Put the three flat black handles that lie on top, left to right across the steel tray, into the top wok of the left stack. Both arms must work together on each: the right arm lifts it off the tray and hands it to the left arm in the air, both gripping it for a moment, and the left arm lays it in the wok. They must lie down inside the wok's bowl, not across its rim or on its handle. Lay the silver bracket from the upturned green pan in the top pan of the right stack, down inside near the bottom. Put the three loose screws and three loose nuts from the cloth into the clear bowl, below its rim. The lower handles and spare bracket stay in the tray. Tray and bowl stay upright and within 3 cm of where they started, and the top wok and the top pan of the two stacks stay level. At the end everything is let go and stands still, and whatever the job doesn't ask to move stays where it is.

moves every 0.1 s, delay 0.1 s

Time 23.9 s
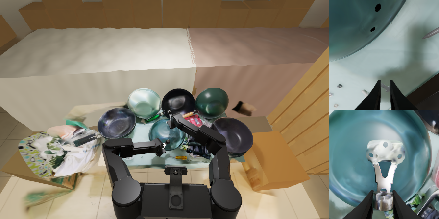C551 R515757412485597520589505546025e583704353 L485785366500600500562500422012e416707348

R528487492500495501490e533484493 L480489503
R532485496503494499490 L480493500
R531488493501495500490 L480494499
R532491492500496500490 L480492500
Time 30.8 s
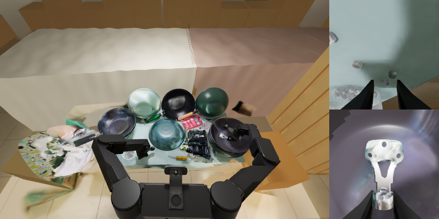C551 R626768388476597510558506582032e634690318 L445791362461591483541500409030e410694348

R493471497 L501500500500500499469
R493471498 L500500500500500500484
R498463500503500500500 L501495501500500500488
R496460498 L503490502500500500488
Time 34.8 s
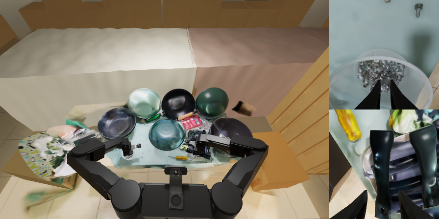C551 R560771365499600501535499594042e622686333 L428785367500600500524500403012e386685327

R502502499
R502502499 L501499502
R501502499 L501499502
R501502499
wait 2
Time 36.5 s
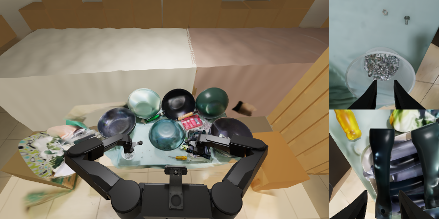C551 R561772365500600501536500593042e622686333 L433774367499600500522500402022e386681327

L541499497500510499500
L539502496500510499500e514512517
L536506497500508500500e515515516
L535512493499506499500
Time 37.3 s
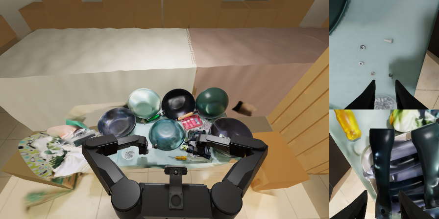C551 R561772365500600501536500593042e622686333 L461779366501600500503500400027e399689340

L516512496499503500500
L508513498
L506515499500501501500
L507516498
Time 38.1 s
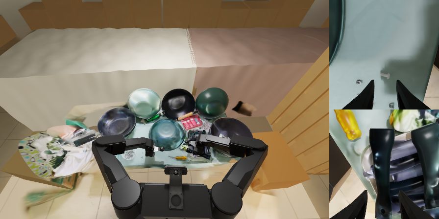C551 R561772365500600501536500593042e622686333 L471787366501600501498501400029e408696346

L499511497
L500508500
L500508500
L499507498
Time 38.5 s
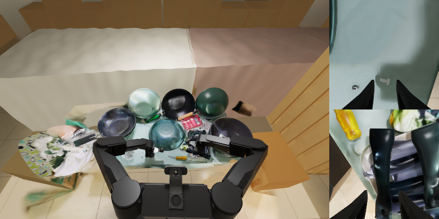C551 R561772365500600501536500593042e622686333 L470790366501600500498500400029e408699346

L498504497
L498502498
L498502498
L498502498
L498502498
L499502498
L499501498
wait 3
L499500499500500500470
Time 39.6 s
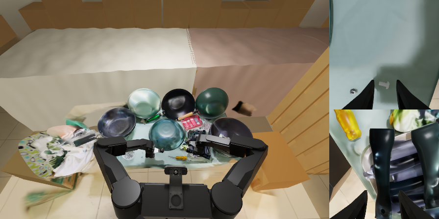C551 R561772365500600501536500593042e622686333 L470791365501600500498500400029e409700346

L500500499500500500470
L501500499500500500485
L500500499500500500488
L499501499500500500488
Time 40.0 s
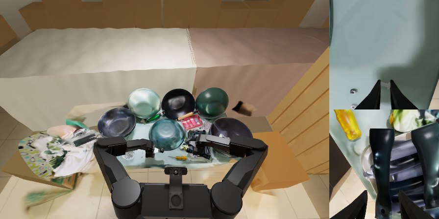C551 R561772365500600501536500593042e622686333 L470791365501600500498500400012e408699345

L500500500500500500488
L498486500
L495471500
L486465503
L478466509502499498490
L473474507501498499490
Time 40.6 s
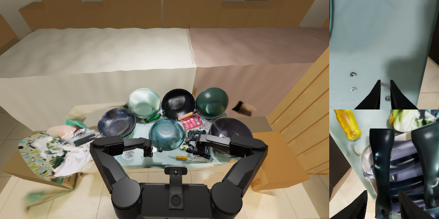C551 R561772365500600501536500593042e622686333 L466784364500600499497499400012e404695343

L473477505502498499490
L473478505
L472478506
L471481507502498500490e480490480
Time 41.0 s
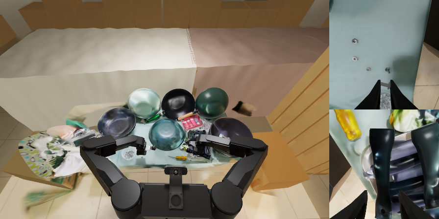C551 R561772365500600501536500593042e622686333 L454778364500600498498498400012e395689337

L470483508502497500490e481492479
L469489507502497499490
L465494506501497500490
L464496508501497500490
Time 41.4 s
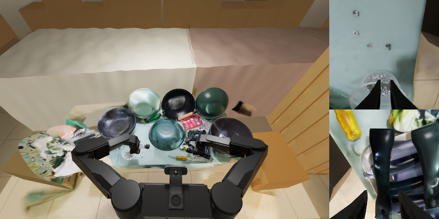C551 R561772365500600501536500593042e622686333 L443774365501600498498498400012e389686330

L464497510502497500490
L477496510503496501490
L484503510503497501490
L489509507
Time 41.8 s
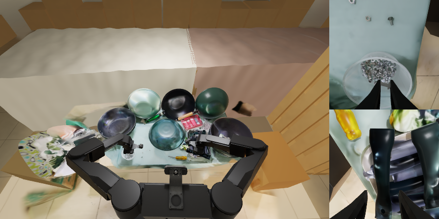C551 R561772365500600501536500593042e622686333 L432775366500600499501499400012e385685325

L487513505
L492514502
L496511503
L499509503
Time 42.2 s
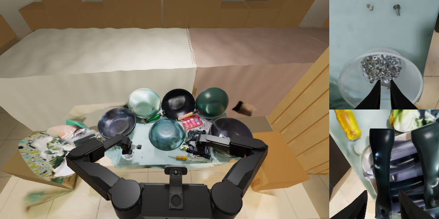C551 R561772365500600501536500593042e622686333 L429780367501600500501500400012e385686325

L500508504
L500507503
L499507504
L500507503
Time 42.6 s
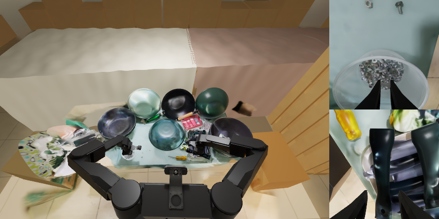C551 R561772365500600501536500593042e622686333 L429783367501600500501500400012e385688326

L500506503e501508500
L500503503e500506499
L501500504
L501498505
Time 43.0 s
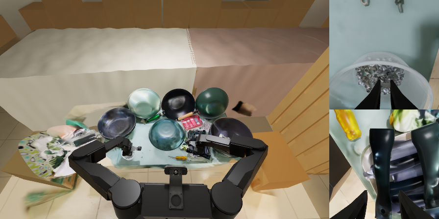C551 R561772365500600501536500593042e622686333 L428785366501600499501499400012e386690326

L501498505
L501498505
L500498504
L500499502
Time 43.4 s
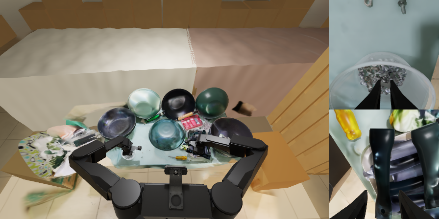C551 R561772365500600501536500593042e622686333 L429785367501600500502500400012e386690326

hold
hold
L500498500500500500514
L500498500500499500511
L502481500500499500509
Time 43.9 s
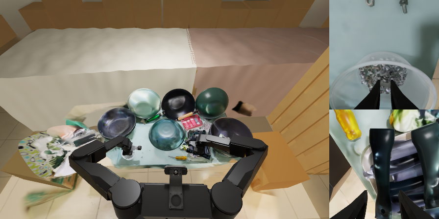C551 R561772365500600501536500593042e622686333 L428785368500600500502500400018e386690326

L504465499
L518462500
L528471496502500498500
L538488490500501498500
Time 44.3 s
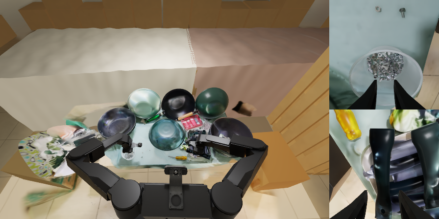C551 R561772365500600501536500593042e622686333 L431775368499600500505500400022e385686325

L541495490500501498500
L544501490499501498500
L542506488
L531521487498501498507e511524511
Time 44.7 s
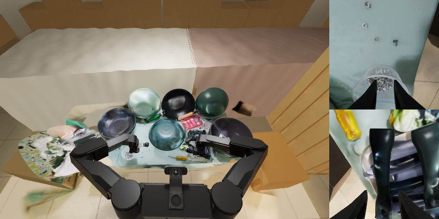C551 R561772365500600501536500593042e622686333 L445772367499600503508503400022e388688329

L520529487497502498507e509526507
L508523490
L502518497
L499519499
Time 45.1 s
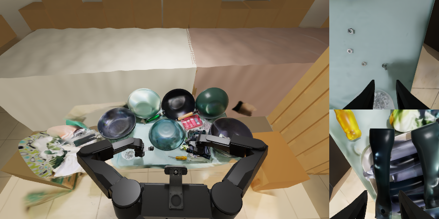C551 R561772365500600501536500593042e622686333 L452780363501600501506501400028e392695332

L498521496
L498517494
L499513495
L499512496
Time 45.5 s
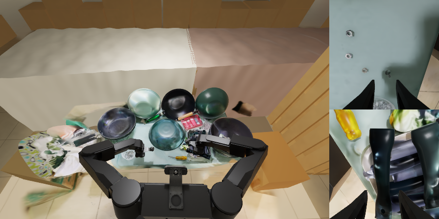C551 R561772365500600501536500593042e622686333 L452785364501600501506501400028e393697333

L499514494
L499513494
L499512495
L499512495
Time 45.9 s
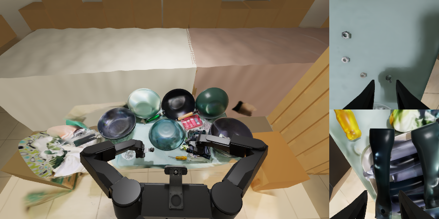C551 R561772365500600501536500593042e622686333 L452788364501600501506501400028e394699333

L499510495
L499508494
L499505495
L499504495
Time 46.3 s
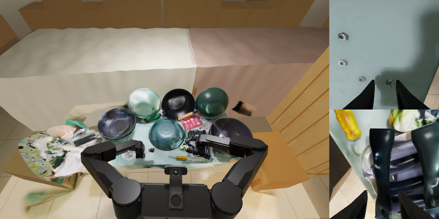C551 R561772365500600501536500593042e622686333 L452790364501600501506501400028e394700334

L499504495
L499505495
L499504496
L500502498
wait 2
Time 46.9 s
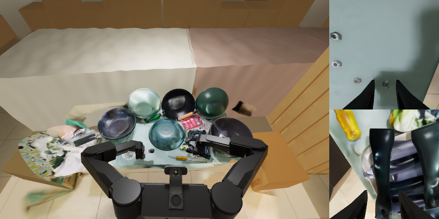C551 R561772365500600501536500593042e622686333 L452791363501600500506500400028e394700334

L500500500500500500471
L500500500500500500471
L500500500500499500486
L500500500500500500493
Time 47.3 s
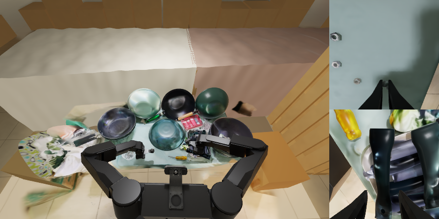C551 R561772365500600501536500593042e622686333 L452791363501600500506500400007e394700334

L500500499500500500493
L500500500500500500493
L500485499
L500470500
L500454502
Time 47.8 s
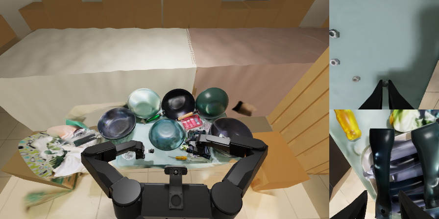C551 R561772365500600501536500593042e622686333 L452790362499600498506498400007e394699333

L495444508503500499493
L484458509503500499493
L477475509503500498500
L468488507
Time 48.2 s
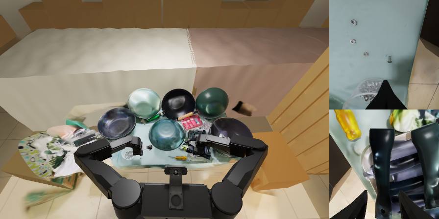C551 R561772365500600501536500593042e622686333 L448775363500600498505498400000e389691330

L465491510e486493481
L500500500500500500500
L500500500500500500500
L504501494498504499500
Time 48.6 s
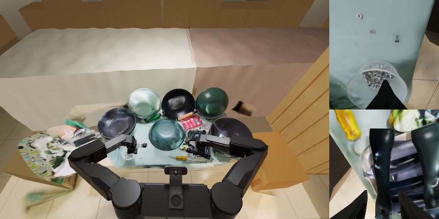C551 R561772365500600501536500593042e622686333 L440774364500600499506499400000e385689325

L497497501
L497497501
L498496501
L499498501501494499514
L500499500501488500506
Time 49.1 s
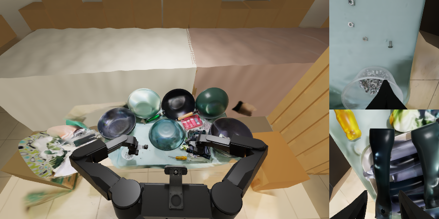C551 R561772365500600501536500593042e622686333 L442774364500600498505498400001e386690326

L502502496500484500505
L507504493500484499500
L507504493499483498505
L507502495500483498505
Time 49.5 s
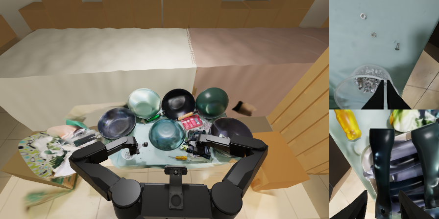C551 R561772365500600501536500593042e622686333 L442776364500600499530499405004e385692325

L506502496500483499500
L508503494500482498500
L508503495500483499505
L509503493499483499505
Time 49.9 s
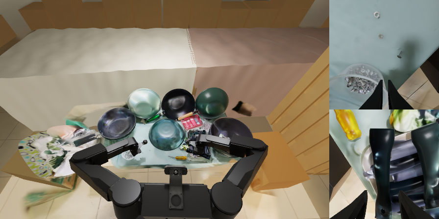C551 R561772365500600501536500593042e622686333 L443778364500600500556500417008e385695324

L510502496500483498506
L511503495500484498500
L512503496500484498505
L514503495500484498500
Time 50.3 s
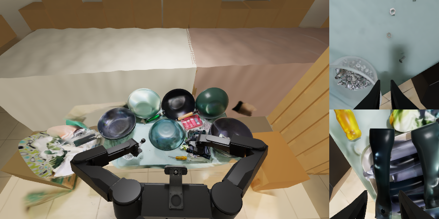C551 R561772365500600501536500593042e622686333 L443780363499600500578501437014e385698323

L513503496500484498505
L514503495500484497500
L513503496500483498505
L513503496500483498500
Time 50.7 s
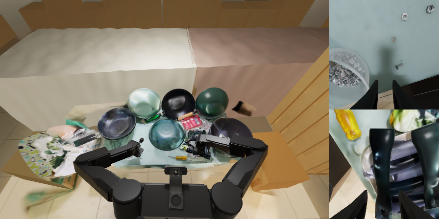C551 R561772365500600501536500593042e622686333 L444782362498600501592502461020e387702324

L513503497501484497505
L512503497500484497500
L510504497500484498500
L512505498500485498500
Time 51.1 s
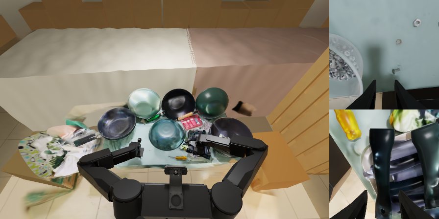C551 R561772365500600501536500593042e622686333 L446784362499600501599502488024e389708324

L511508497499493498500
L509510498
L504509500
L501509500
